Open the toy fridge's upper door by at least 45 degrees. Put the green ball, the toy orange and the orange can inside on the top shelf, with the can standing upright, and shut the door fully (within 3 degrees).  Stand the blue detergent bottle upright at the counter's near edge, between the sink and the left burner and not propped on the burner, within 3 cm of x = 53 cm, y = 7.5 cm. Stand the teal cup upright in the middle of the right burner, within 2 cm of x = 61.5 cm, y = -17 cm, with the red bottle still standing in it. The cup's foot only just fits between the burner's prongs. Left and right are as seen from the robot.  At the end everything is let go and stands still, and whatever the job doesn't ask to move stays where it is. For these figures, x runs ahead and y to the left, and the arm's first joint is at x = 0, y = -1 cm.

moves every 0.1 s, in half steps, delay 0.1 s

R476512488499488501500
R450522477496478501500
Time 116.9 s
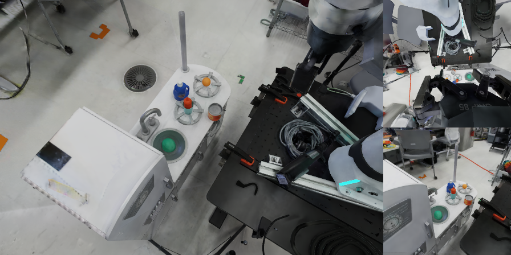C567 R564607325523597510440523423087e658536271

R407542455493456502492
R374558440490442502492
R352568429487430502490
R342570425484424502500
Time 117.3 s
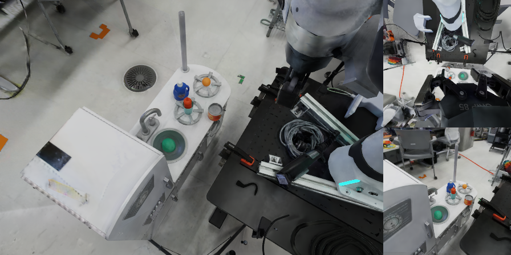C567 R553613319519597513456520412079e653533276

R335568424483420500490
R330566422480418500495
R329566421482416499491
R327566422483414500495
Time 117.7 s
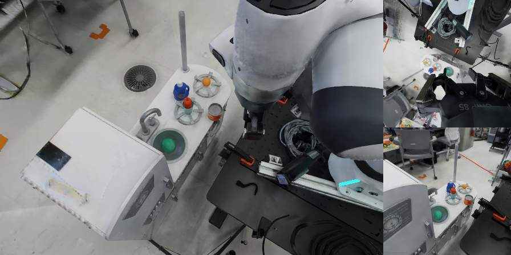C567 R531623308512598513494514401069e638527285

R328568425483414500490
R326568427484414502495
R325568428486414500491
R322568428487414502495
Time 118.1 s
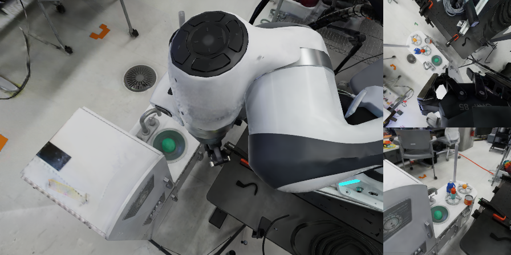C567 R509634296506599509536506407058e617525292

R326568429487420502492
R329566429486424503500
R346558438487434502494
R360550446489442503500
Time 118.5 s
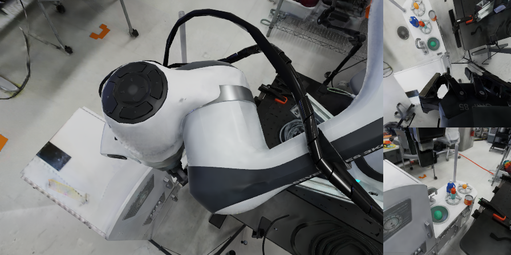C567 R487644286502600504569502427049e596530298

R386538457492454503500
R405528466494464503500
R433514477497476503500
R455502487497486503500
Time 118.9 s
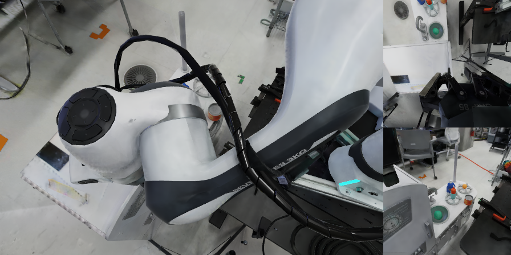C567 R473651279501600500583499444047e581537301

R472494495499492501500
R480490500501494501500
R486490500
R489492500
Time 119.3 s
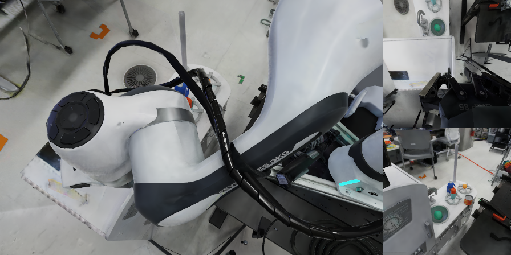C567 R470651278501600499584499446047e578539302

R492494500
R494498500
hold
hold
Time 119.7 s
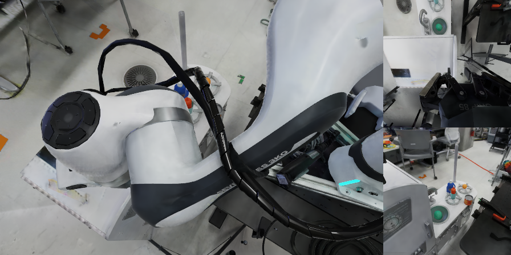C567 R469651278500600500585500448047e578539302

hold
hold
hold
hold
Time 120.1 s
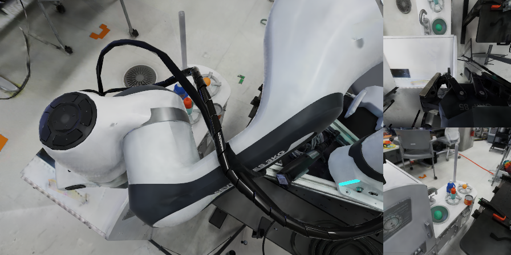C567 R469651278501600500586499448047e577540302

R503522503
R503546506
R504572507500502500490
R502588507499502501490
R499582504499504504488
R499570504499504504500
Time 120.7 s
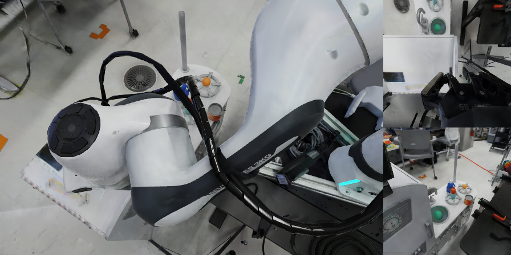C567 R469659279503600500586497449036e574542303

R497542503499504507500
R497522503499506507500
R499508501502506507500
R500502503502506507500
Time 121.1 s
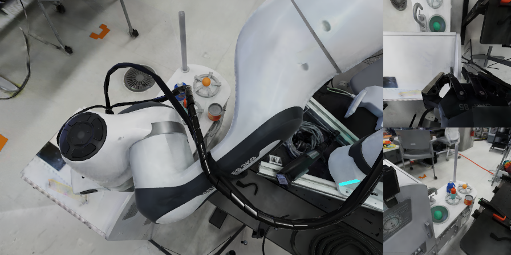C567 R469666279504600499586496450032e570545304

R500502503502506507469
R500502503502506507469
R503502503500506506471
R506500503501504504480
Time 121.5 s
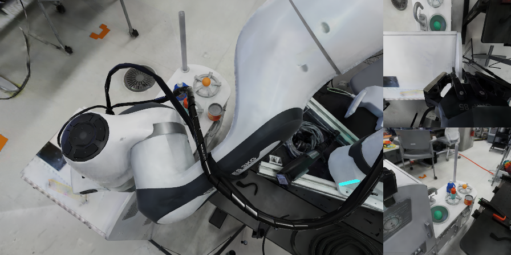C567 R469666279502600499586498449016e571545304

R502496507501502504489
R502496507501502501490
R502496507500500500490
R502496507
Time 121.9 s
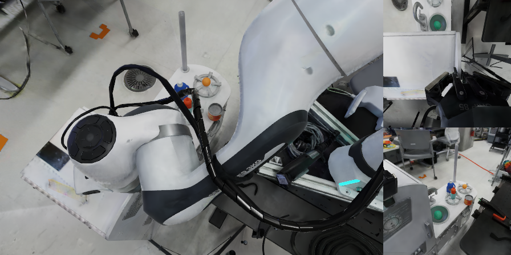C567 R469667278500600499585499448011e571544303

R502496507
R502496507
R502496507
R510496501501508499490
R517496497501514499490
R532496487501528499490
R545496477501538499490
R557496461500552500490
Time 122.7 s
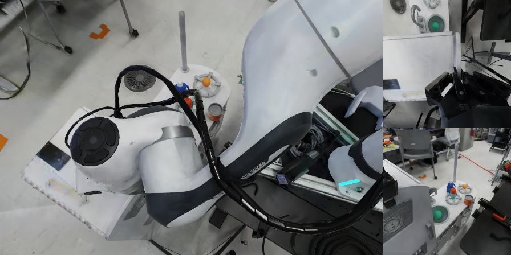C567 R471667277500600500581500442011e572543303

R566496449499560499490
R568496435499568499490
R568496427499570499490
R561496420499572499490
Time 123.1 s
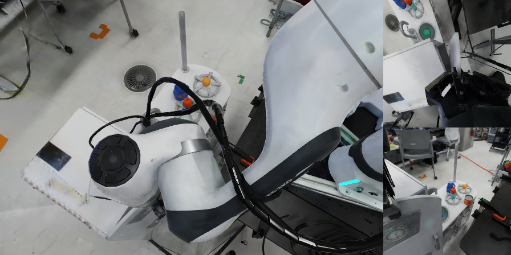C567 R478667271500600501561501421011e576540299

R555496414499570499490
R545496416496566499490
R537496416496562499490
R528496422496556499490
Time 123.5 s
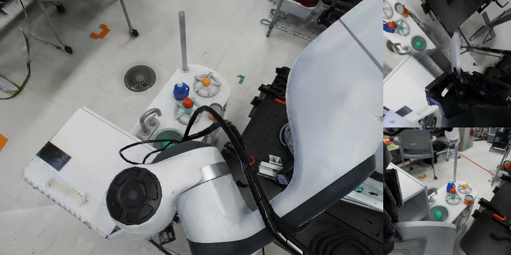C567 R485667261500600501531501405011e580538294

R523496425497550497490
R519496435497542497490
R515496442497536497490
R510496452497528497490
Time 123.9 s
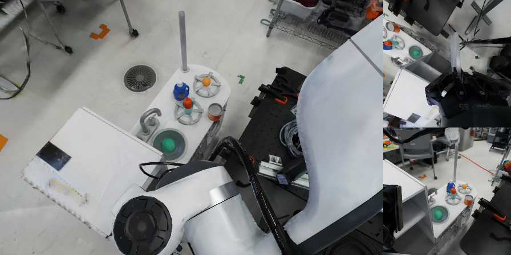C567 R487666252499600501507501400011e580538291

R509496459496522496490
R509496467497514494490
R508496474497510494490
R508496477497508494490
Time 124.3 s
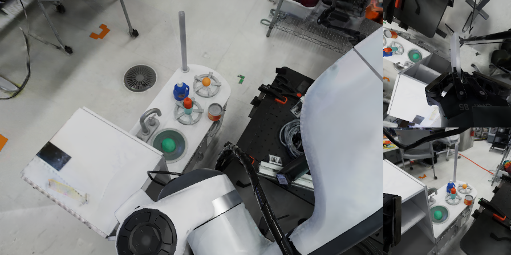C567 R487666249498600501498501400011e580538290

R510496479497506494490
R508496480497506494490
R508496480498504493490
R508496480498504493490
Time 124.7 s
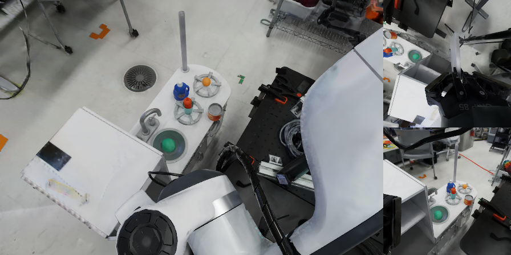C567 R487666249498600501498501400011e580538290

R508496480498504493490
R508496480498504493535
R508496480498504493535
R508496480498504493533
R510498479498502493525
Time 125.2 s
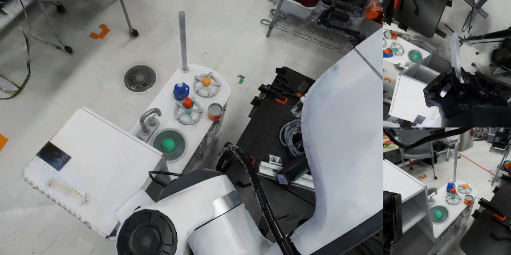C567 R487666249498600501496501400025e581538290

R507500481497500494516
R504502484499500496508
R500504492
R499504496
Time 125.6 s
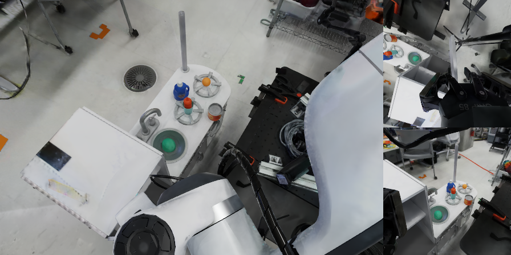C567 R489665247500600500495500400046e581538289

R497506497
R496506496
R497506497
R497506497
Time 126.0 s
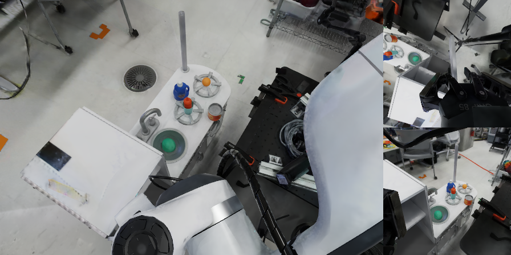C567 R489665246500600500495500400046e580538289

R497504500
R499476501
R499448504
R503406520500506500500
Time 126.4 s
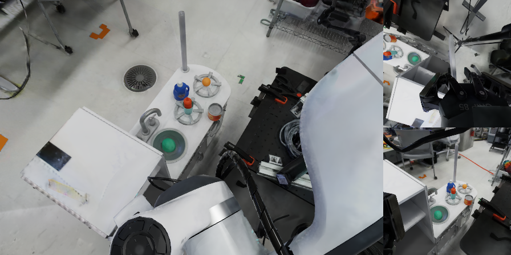C567 R488665246501600500495500400046e580538289

R511372538501512501500
R527414587504536504500
R542472629507556507500
R555534662507570507500
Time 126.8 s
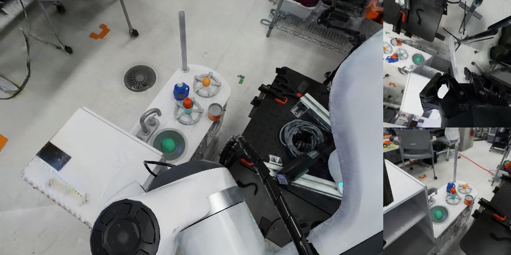C567 R487653251500600500485500401046e586534291

R561574676507574507500
R558588676506566511500
R555586673506558511500
R552582670506544511500
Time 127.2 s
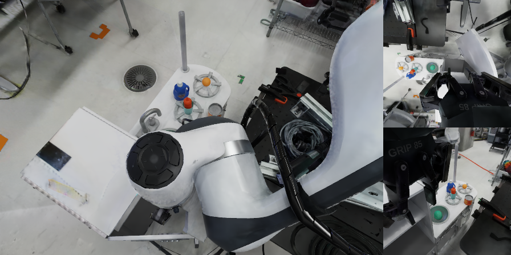C567 R493663275501600503451503413046e590532295

R547578667504534510500
R543578666503522508500
R538582665502512507500
R535588662500504506505
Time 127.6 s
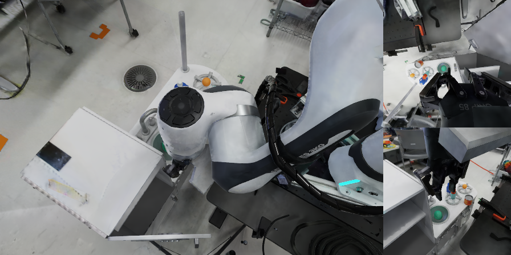C567 R499675301500600504436503424046e588533301

R533590662500500506505
R531592664500498506505
R530592662501496504500
R528592664501496504500
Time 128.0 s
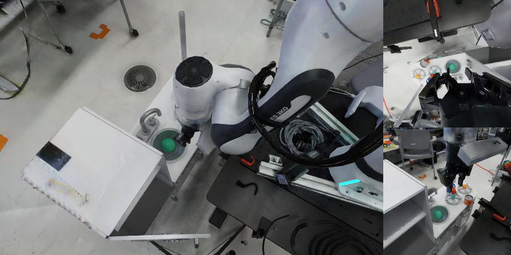C567 R505688325500600503432502427052e582538310

R523590664501496504500
R518590665501496504500
R514592667501496504500
R514594667501496504500
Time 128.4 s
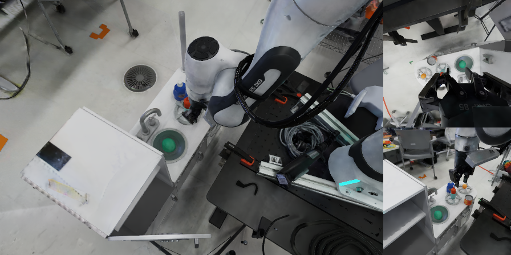C567 R510700349501600502431502428052e576545322

R513596668500496506500
R514596669501496504506
R513596671501496504506
R510596671501496504506
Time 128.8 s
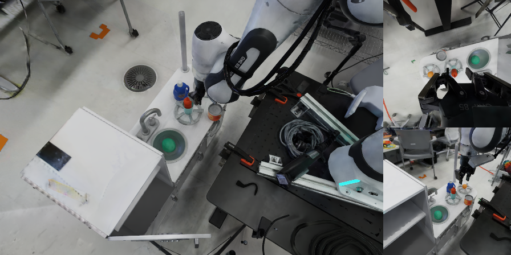C567 R515713373502600501429501429056e573557337

R510598668
R511596664500496503500
R511594658
R505582641499496501500
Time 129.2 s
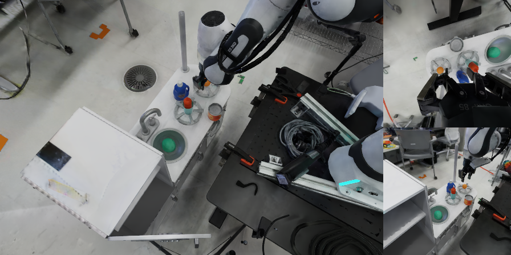C567 R519727397501600501429501430060e573572350

R502572627
R498558600499496501500
R494546581
R491528550
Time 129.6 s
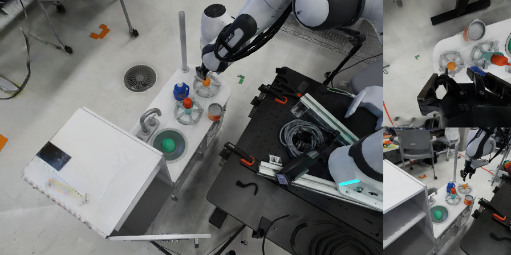C567 R522737415501600500428500431060e575585359

R489516528
R489506514499494501500
R492500506499494501500
R494496506500494500500
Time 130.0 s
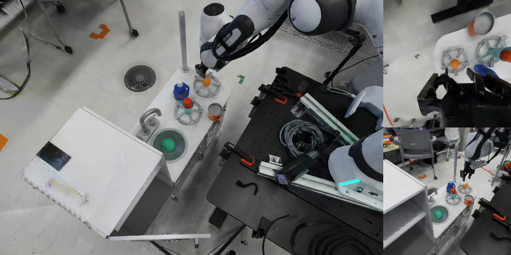C567 R521740419501600499428500431060e576591361

R497496506
R499498504
R501498501
hold
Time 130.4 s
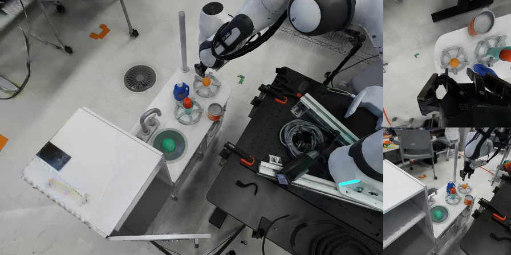C567 R520739420500600499429500430060e576591361

hold
hold
R503520500
R504540501
R503568503
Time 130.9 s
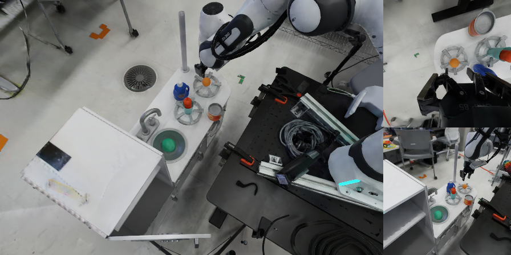C567 R520740420501600499430500429060e576592361

R500588506
R499594510
R496592513
R493574516
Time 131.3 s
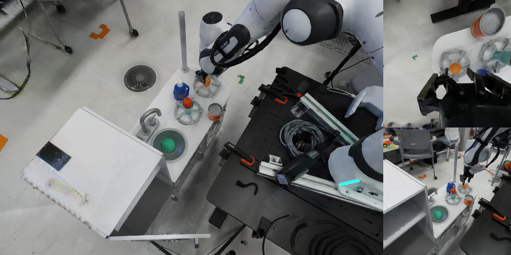C567 R522751418502600497429499429060e575600362

R489556517506500503500
R489532517507500504500
R489516517507500504500
R490506516506500503500
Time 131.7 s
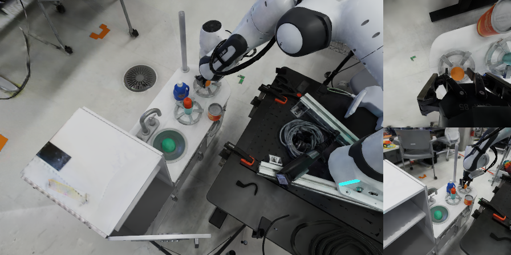C567 R522759418502600497429499429060e575608362

R490502513506500503500
R492502511
R494502509
R494502509
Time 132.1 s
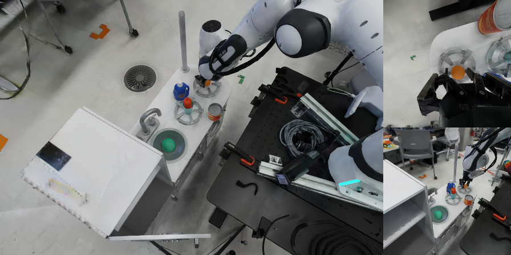C567 R521759419501600498429499429060e575609362

R497502506
R497502503
hold
hold
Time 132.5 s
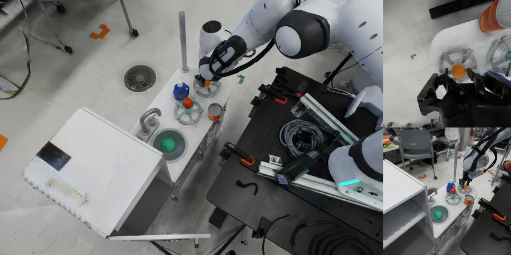C567 R521760420500600499429500429060e575610362

hold
hold
hold
R500500500500500500460
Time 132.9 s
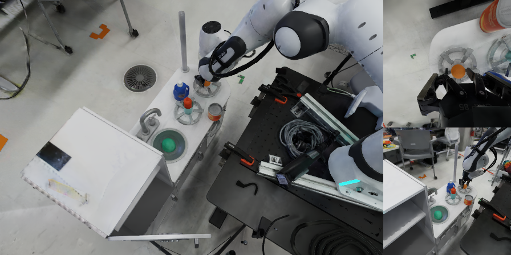C567 R521760420500600500430500429060e574610362

R500500500500500500460
R500500500500500500460
R500500500500500500460
R503500500500500500460
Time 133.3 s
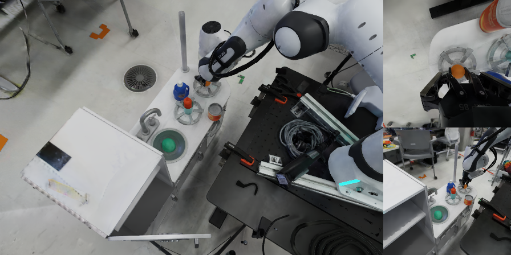C567 R520760420500600500430500429041e574610361

R503500500500500500460
R503500500500500500460
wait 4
R503474500
R501450499
R501404476
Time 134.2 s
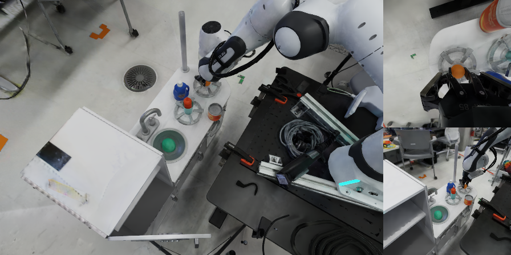C567 R520759420500600500430500429041e574609361

R499362452
R500336411
R503326373499500499490
R507326346
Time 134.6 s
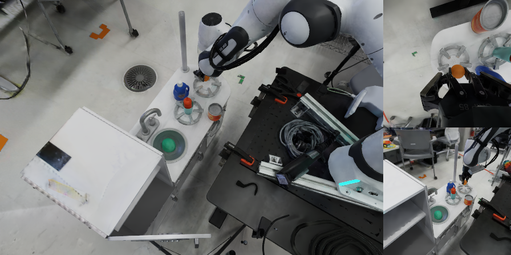C567 R518746418498600502430500428041e574596360

R515330331499498496490
R521330331
R525332335500498497490
R528332341
